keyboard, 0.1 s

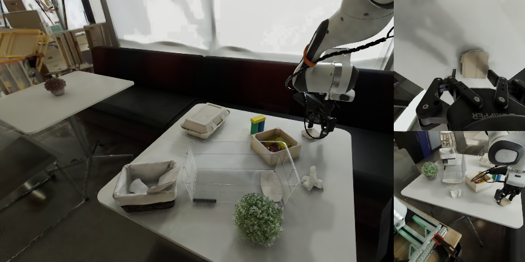R 469 554 761, 1 100 -1, -19 1 98, 76. Camera 573, -4 56 83, 100 7 0

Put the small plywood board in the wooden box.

-
